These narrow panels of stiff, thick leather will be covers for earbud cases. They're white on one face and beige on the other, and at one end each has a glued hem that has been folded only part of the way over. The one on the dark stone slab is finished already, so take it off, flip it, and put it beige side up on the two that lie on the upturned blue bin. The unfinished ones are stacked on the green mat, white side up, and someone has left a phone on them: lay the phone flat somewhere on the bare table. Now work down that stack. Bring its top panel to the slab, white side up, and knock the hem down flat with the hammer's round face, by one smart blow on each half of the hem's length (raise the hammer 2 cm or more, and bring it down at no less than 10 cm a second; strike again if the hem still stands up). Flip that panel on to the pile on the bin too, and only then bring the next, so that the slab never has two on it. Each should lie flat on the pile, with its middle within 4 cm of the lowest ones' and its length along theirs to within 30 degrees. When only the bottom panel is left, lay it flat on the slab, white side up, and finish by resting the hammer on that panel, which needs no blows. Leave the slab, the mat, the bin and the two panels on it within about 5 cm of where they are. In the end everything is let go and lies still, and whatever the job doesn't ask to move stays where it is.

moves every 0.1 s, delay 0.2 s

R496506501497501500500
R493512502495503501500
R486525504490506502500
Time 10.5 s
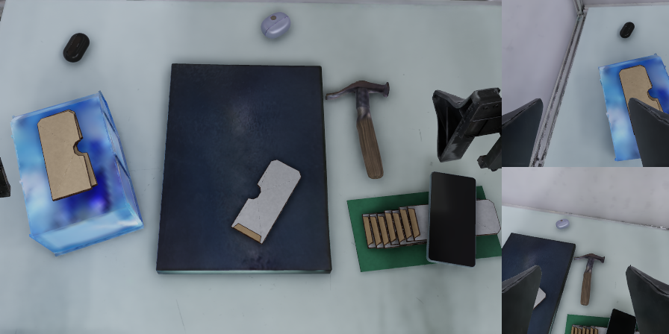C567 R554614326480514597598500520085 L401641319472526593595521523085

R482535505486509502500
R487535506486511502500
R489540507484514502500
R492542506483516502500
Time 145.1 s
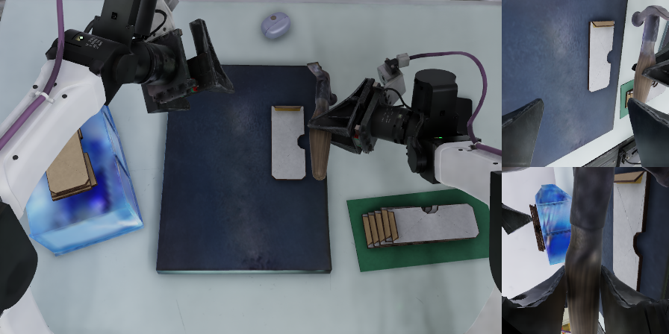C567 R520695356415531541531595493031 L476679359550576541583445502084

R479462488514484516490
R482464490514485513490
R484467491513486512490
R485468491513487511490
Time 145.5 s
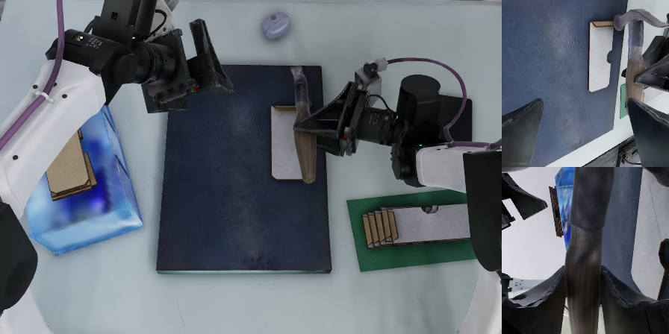C567 R513694354407518532517598494031 L476679359550576541583445502084

R485469492512487510490
R486470493512488509490
R487471493512489508490
R490471494512491507490
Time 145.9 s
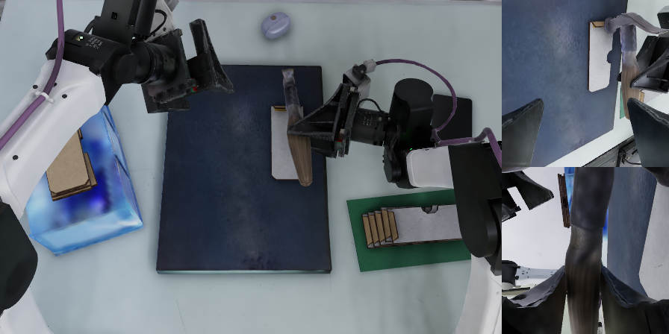C567 R510694353404511525510599495031 L476679359550576541583445502084

R493471495512493505490
R494471496512494504490
R495472497513494504490
R495472497513495504490
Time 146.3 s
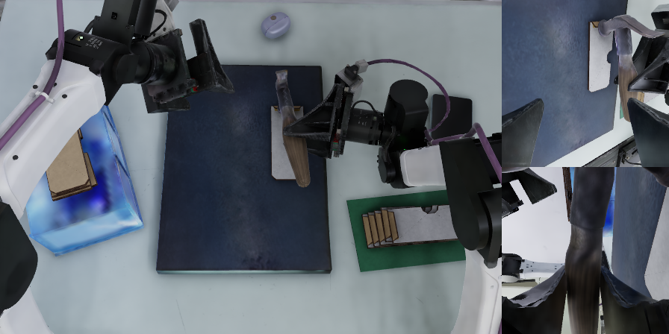C567 R508693352403507521506600494031 L476679359550576541583445502084

R495474498513496503490
R497479498511497502490
R499484500508499501490
R501486501506500501490
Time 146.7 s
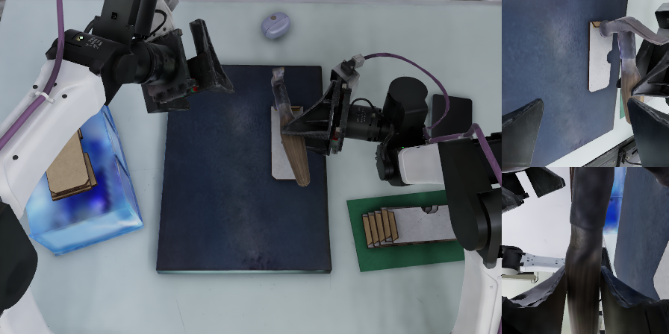C567 R507690351402504517504600500031 L476679359550576541583445502084

R501489502505501501490
R501492502503501500490
R501497502
R501501502
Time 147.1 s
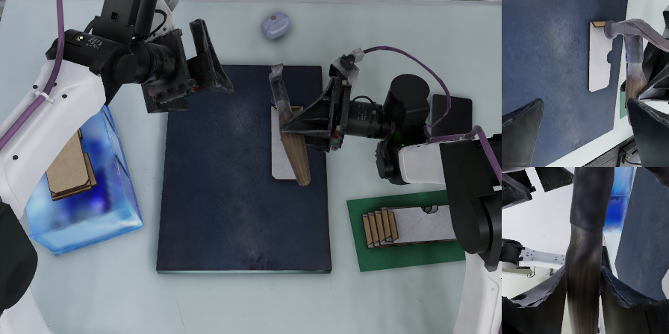C567 R507687351401502516503600505031 L476679359550576541583445502084

R501504502
R501505502
R501505502
R501504502
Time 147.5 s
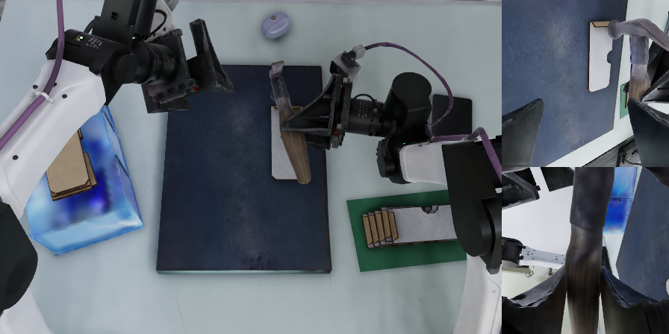C567 R507685351401502516503600507031 L476679359550576541583445502084

R501503502
R500502501
hold
hold
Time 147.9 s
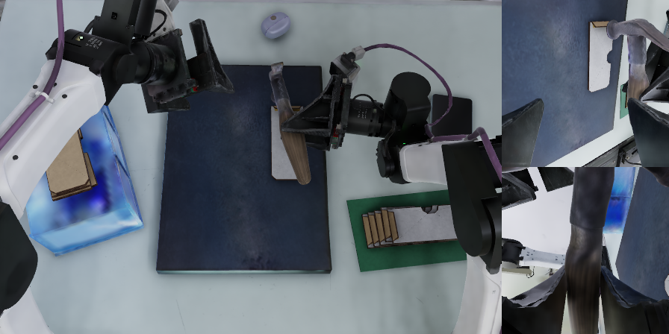C567 R507686351401503516503600506031 L476679359550576541583445502084

hold
R500516501
R500531500
R500532500
R500545499
R500549499
R500547499
